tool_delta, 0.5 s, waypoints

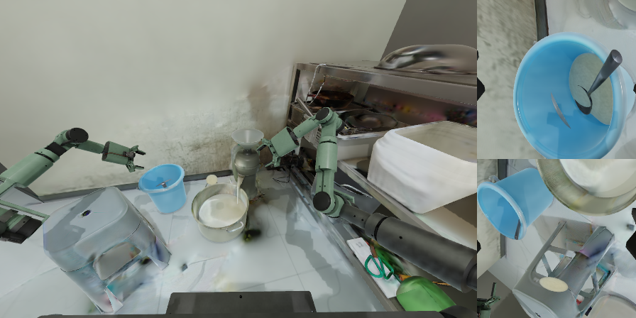R 111 453 643, -59 76 28, 39 57 -72, 75. L -558 525 725, 37 74 56, 8 58 -81, 75. Base. Camera 1129, -1 58 81, 100 2 0

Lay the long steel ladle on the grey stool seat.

R500500500 L500500500500500500500 B524509493
